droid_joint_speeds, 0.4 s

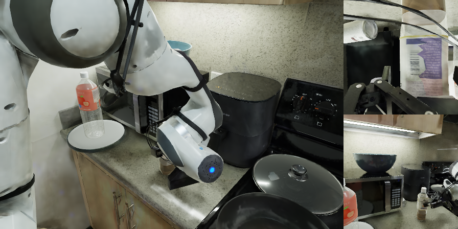R joints -23 11 17 -142 101 125 -149, 541 116 124, 50 77 -39, -84 54 0, 88. Camera -13 -332 618, 70 54 -46, 61 -79 0

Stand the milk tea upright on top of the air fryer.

[-0.01, 0.00, 0.01, 0.00, 0.00, 0.00, 0.00, 0.00]
